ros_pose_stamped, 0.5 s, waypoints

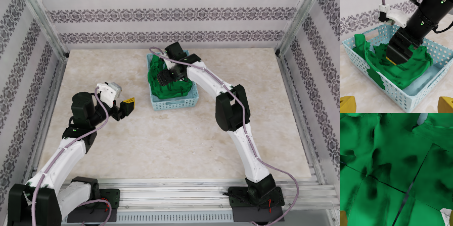R 521 7 80, 45 28 -85, 50 -86 -2, 75. L 323 172 223, 75 -61 -25, -63 -77 1, 61. Camera -165 11 944, 50 0 -87, -1 -100 -1
right_pose: {position: {x: 0.5209, y: 0.0074, z: 0.0799}, orientation: {x: -0.929, y: -0.249, z: -0.262, w: 0.081}}
right_gripper: {position: 0.0755}
left_pose: {position: {x: 0.3225, y: 0.1722, z: 0.2232}, orientation: {x: 0.746, y: -0.263, z: 0.575, w: 0.208}}
left_gripper: {position: 0.0606}

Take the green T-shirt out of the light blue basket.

right_pose: {position: {x: 0.5145, y: -0.0030, z: 0.0554}, orientation: {x: -0.939, y: -0.240, z: -0.238, w: 0.062}}
right_gripper: {position: 0.0000}
left_pose: {position: {x: 0.3223, y: 0.1725, z: 0.2241}, orientation: {x: 0.748, y: -0.263, z: 0.573, w: 0.208}}
left_gripper: {position: 0.0605}
